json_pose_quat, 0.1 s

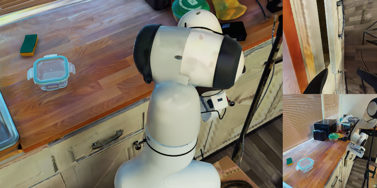R 335 -282 131, 34 28 -90, -94 6 -33, 80. Camera -287 216 1212, 55 -28 -79, -45 -89 0
{"arm": {"position": [0.335, -0.282, 0.131], "rotation": [0.225, -0.686, 0.692, -0.018], "gripper": 0.080}}

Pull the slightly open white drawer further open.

{"arm": {"position": [0.337, -0.282, 0.132], "rotation": [0.227, -0.686, 0.691, -0.022]}}
